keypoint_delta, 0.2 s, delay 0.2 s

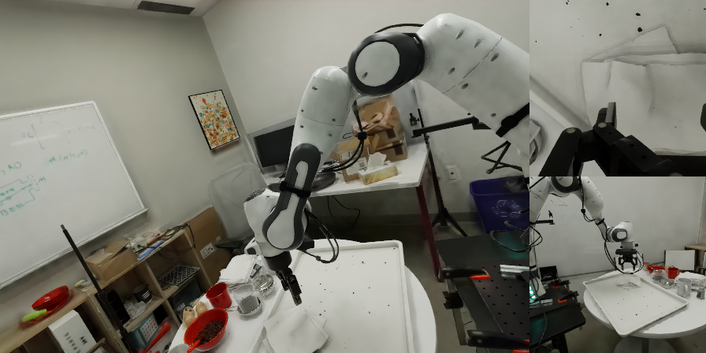R -102 524 684, -1 100 1, 35 1 -94, 78. Camera 653, -8 21 98, 94 34 0

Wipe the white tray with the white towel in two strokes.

R486506510494501501512500499
